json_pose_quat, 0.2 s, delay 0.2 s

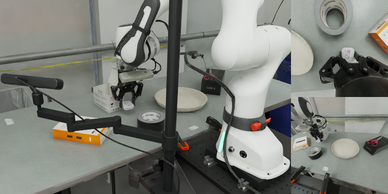R 506 111 56, 2 0 -100, 16 99 0, 51. Camera -486 691 601, 76 -51 -41, -56 -83 0
{"arm": {"position": [0.506, 0.111, 0.056], "rotation": [0.009, 0.079, 0.997, 0.001], "gripper": 0.051}}

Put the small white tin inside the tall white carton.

{"arm": {"position": [0.533, 0.115, 0.136], "rotation": [0.001, 0.268, 0.963, -0.002], "gripper": 0.011}}
